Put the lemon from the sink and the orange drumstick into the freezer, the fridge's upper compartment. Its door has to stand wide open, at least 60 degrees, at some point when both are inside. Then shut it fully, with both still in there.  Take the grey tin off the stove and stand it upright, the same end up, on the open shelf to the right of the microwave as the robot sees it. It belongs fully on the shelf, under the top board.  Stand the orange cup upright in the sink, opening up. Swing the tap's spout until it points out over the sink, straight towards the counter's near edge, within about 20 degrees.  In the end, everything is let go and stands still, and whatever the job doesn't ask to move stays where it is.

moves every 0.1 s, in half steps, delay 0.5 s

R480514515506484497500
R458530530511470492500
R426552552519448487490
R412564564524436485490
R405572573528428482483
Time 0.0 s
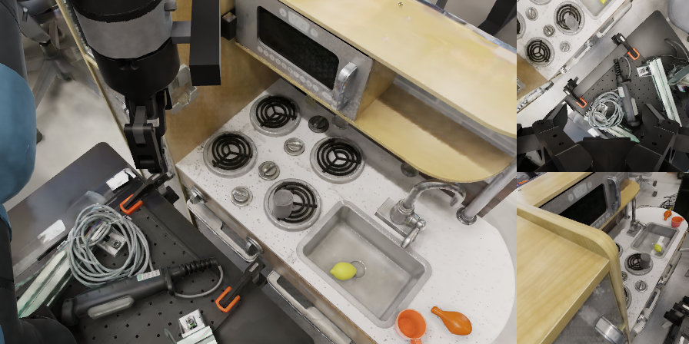C560 R472608326498600497505497400085

R407574577530428482492
R414574582532430480487
R419576585534430479493
R433576590537434477488
R440578595539438475493
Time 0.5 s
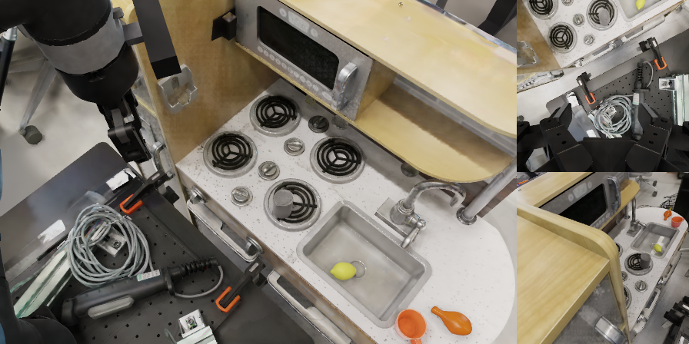C560 R459617336505599510538508408075

R461578604545444474488
R476576606549450473493
R489552568534468483494
R494546561530472486494
R496530543521482491494
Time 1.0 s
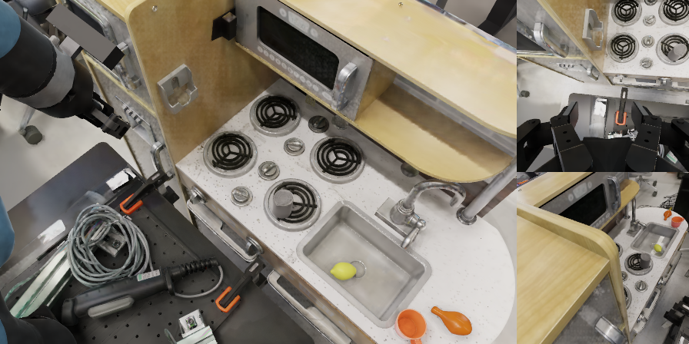C560 R441635358509589544585517449055

R498546563529476488495
R496532545523482491500
R494536557523482491500
R494522557519488493500
R490516560516494496500
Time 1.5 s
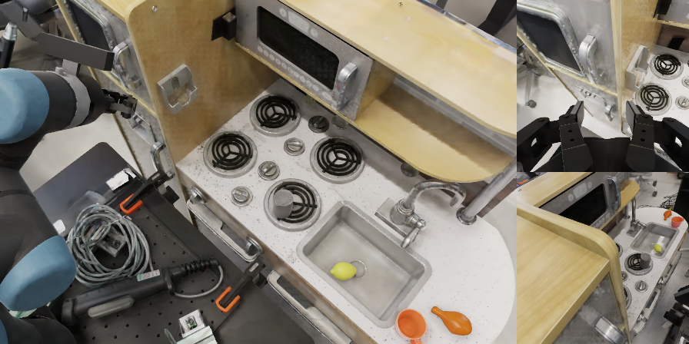C560 R439647376505571570597513481044

R486508548510498501500
R478502533
R475504527
R482502515
R491504505
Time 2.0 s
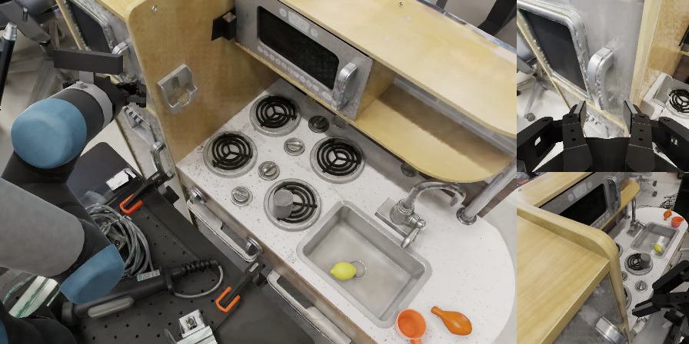C560 R438652389501557582599508493043

hold
hold
hold
hold
R484504484502496502500
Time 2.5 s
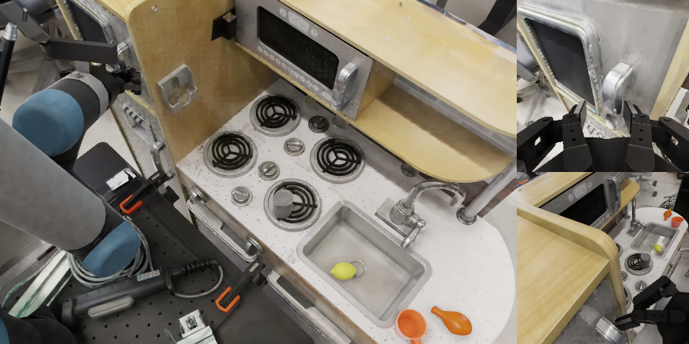C560 R435652395501556583599508493043

R470506470504494503500
R458508459507492505493
R456506459507492505493
R455506464507492505491
R455504466507492505500
R471504480503494504500
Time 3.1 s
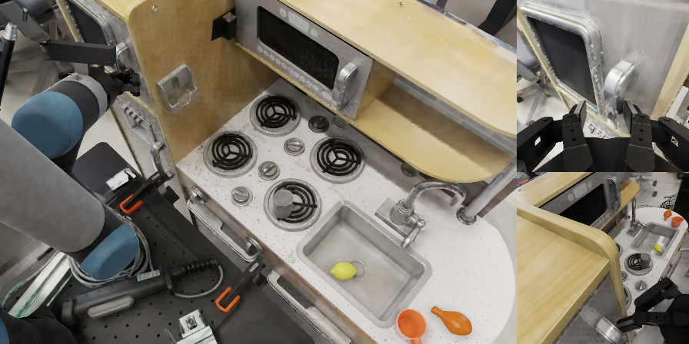C560 R432652393499555584599509495043

R487502490
R500502500
hold
hold
hold
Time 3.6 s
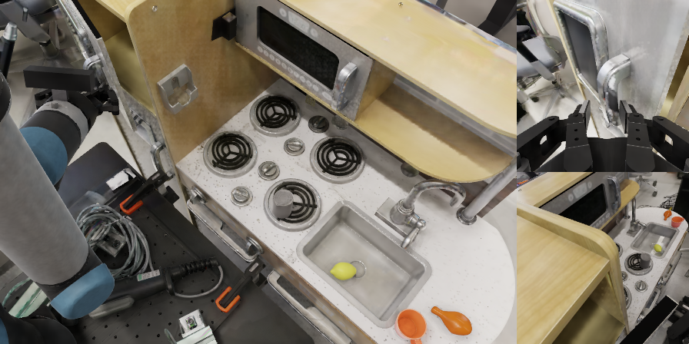C560 R423653385492550586599513502034

hold
R507496489490492501500
R506494487488490502500
R511488478482486502500
R506494485486490502500
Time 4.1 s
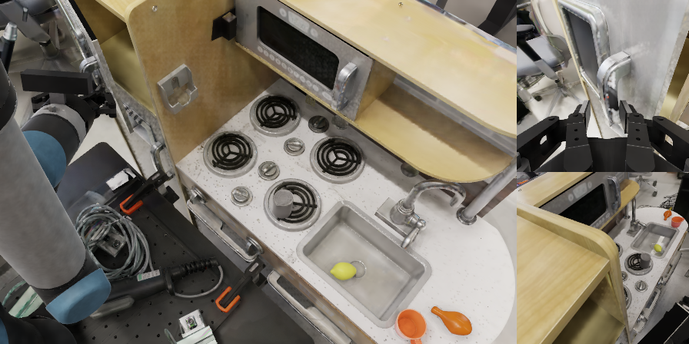C560 R423654385491551586599513502034

R513490480482484502500
R509490479482484502500
R518484471474478503500
R512486472476482503500
R528488470484480504491
R540494466493480507491
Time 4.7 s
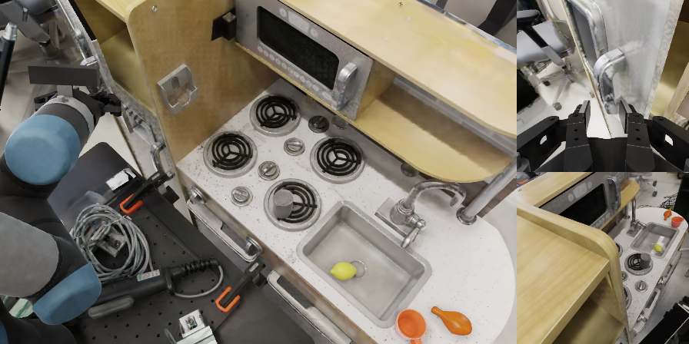C560 R424653381482560578598517510034

R566500479509480509478
R576506492520484512486
R578508522530488512478
R572506541528488512490
R540502561525488509488
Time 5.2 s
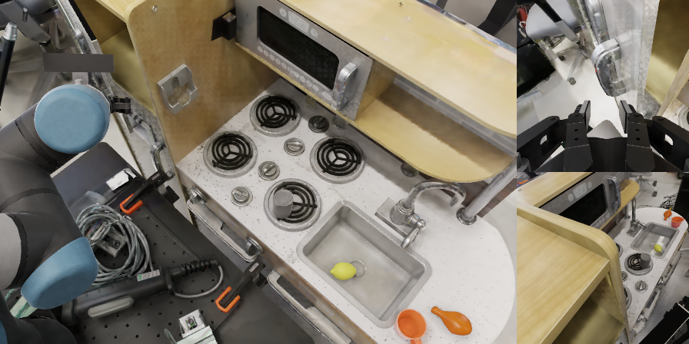C560 R429651374468570564595524522026

R514498563521488507500
R467502543515486506500
R444508520511484505500
R422518490504484501500
R418522477502484500500
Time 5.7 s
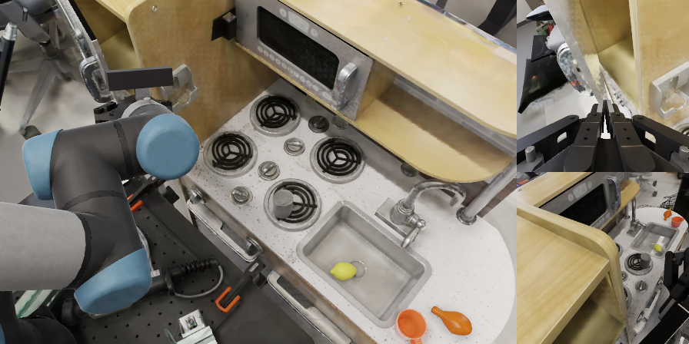C560 R444652379454554571589526537003

R412526473500482500499
R410526478500482500499
R410528488500480500499
R410530492500480500499
R409532500500478500499
